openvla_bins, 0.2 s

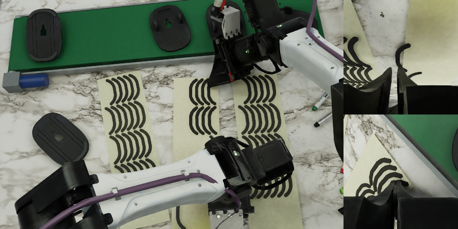R 92 -80 930, -70 17 70, 63 -32 71, 0. L 111 130 827, 13 35 93, -99 8 10, 10. Camera 852, -9 -38 -92

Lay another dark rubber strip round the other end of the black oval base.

128 128 128 128 128 128 0 129 128 128 127 128 128 29
